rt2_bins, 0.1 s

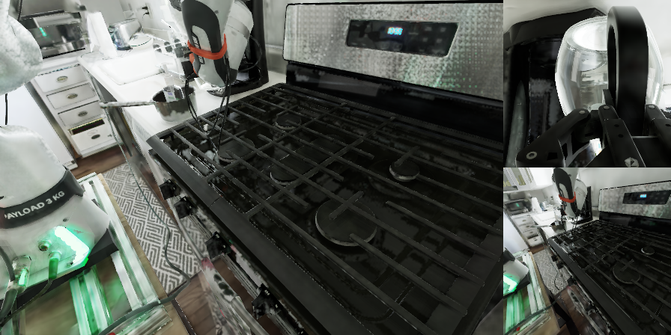R 535 286 166, 44 70 -56, -85 52 -1, 21. Camera 114 -512 377, 44 67 -60, 78 -62 -13

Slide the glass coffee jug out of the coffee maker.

0 128 128 128 127 128 128 255
